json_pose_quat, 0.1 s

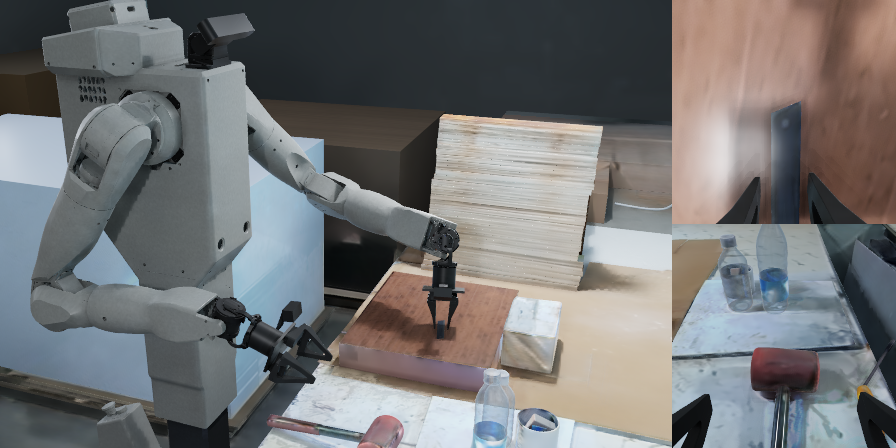R 448 -236 176, 94 2 -33, 2 -100 -2, 89. L 591 207 80, 6 -30 -95, -98 -21 0, 29. Base. Camera 942 -1396 935, -34 87 -34, 93 37 0
{"right": {"position": [0.448, -0.236, 0.176], "rotation": [0.013, -0.816, -0.002, -0.578], "gripper": 0.089}, "left": {"position": [0.591, 0.207, 0.080], "rotation": [0.097, 0.768, -0.621, 0.120], "gripper": 0.029}, "base": [0.000, 0.000, 0.000]}

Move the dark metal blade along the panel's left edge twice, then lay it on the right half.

{"left": {"gripper": 0.032}}
